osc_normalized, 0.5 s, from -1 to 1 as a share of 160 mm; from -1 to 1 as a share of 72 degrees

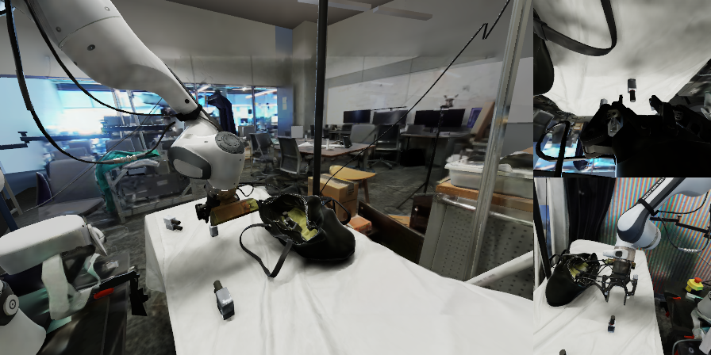R 480 131 105, -1 57 -82, -100 -1 0, 65. Camera 319 -472 435, 51 81 -30, 84 -54 -4

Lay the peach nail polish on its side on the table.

[-0.003, 0.124, -0.190, 0.002, 0.005, 0.011, -0.51]
